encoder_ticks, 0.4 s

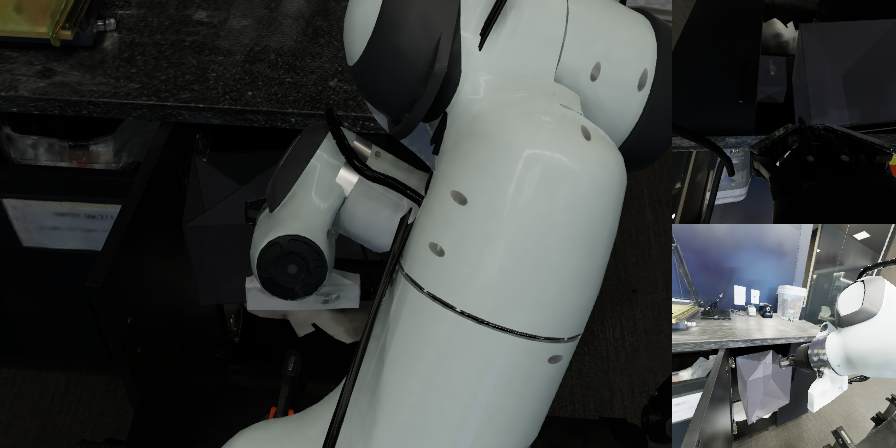R joints -23 37 36 -130 -164 143 149, 579 174 338, 77 15 -62, -19 98 1, 4. Camera -194 -9 1245, 63 11 -77, 15 -99 -1
1788,2472,2460,566,181,3675,3747,4

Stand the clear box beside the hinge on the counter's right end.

1631,2252,2583,451,270,3744,3776,0
